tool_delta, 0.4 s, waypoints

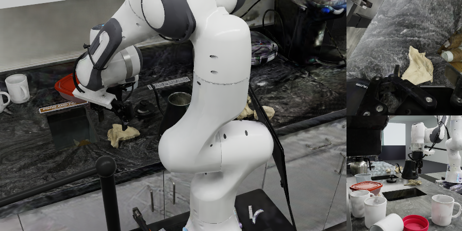R -198 788 1061, -1 100 0, -88 -1 48, 88. Camera 864, 0 58 82, 100 0 0

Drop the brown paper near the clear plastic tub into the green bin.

R496503544501500500499
